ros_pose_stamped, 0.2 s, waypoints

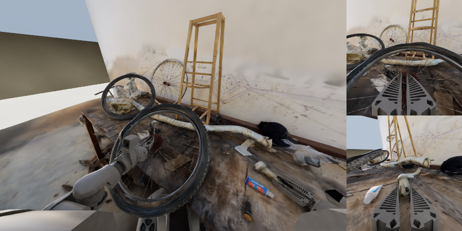R 146 -522 30, 91 37 -20, 36 -93 -7, 37. L 320 158 165, 92 -30 -26, -32 -95 -1, 12. Base. Camera -117 26 578, 86 0 -50, 0 -100 0
right_pose: {position: {x: 0.1465, y: -0.5217, z: 0.0299}, orientation: {x: -0.766, y: -0.122, z: -0.615, w: 0.141}}
right_gripper: {position: 0.0369}
left_pose: {position: {x: 0.3199, y: 0.1581, z: 0.1650}, orientation: {x: 0.784, y: -0.129, z: 0.600, w: 0.094}}
left_gripper: {position: 0.0119}
base: {forward: 0.0000, left: 0.0000, turn_left: 0.000}

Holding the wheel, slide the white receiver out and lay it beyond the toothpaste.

right_pose: {position: {x: 0.1474, y: -0.5215, z: 0.0308}, orientation: {x: -0.766, y: -0.121, z: -0.616, w: 0.142}}
right_gripper: {position: 0.0707}
left_pose: {position: {x: 0.3201, y: 0.1590, z: 0.1647}, orientation: {x: 0.784, y: -0.123, z: 0.602, w: 0.094}}
left_gripper: {position: 0.0506}
base: {forward: -0.0002, left: 0.0000, turn_left: 0.001}
